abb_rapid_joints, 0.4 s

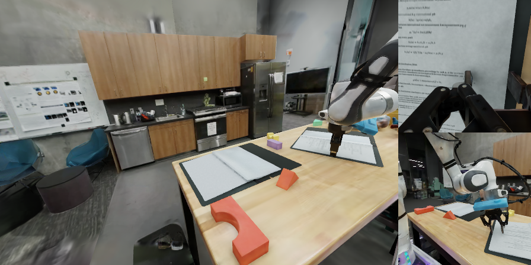R joints -34 -4 -16 -151 -21 160 -40, 303 -361 19, 4 -22 -97, -16 96 -23, 45. Camera 152 499 369, 81 -51 -30, -56 -82 -10
MoveAbsJ [-33.8,-3.8,-16.2,-151.4,-21.4,159.5,-40.2], vmax, fine, tool0;
g_MoveTo 45.2;

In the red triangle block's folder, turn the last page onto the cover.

MoveAbsJ [-33.6,-3.5,-16.3,-151.0,-20.7,159.3,-41.1], vmax, fine, tool0;
g_MoveTo 45.0;
